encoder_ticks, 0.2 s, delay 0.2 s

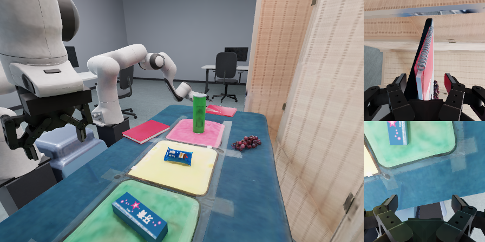R joints 12 -11 -19 -138 -2 116 -36, 409 -299 224, -20 5 -98, -24 -97 0, 85. L joints 68 73 -4 -65 -79 97 3, 508 780 14, 88 -44 -15, 13 -7 99, 60. Camera 786 -492 425, -35 85 -40, 93 38 0
2180,1925,1834,475,2026,3368,1634,85,2823,2883,2001,1310,1152,3152,2079,60

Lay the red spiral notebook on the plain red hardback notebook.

2180,1925,1834,475,2026,3368,1634,85,2815,2884,2002,1311,1151,3172,2074,8
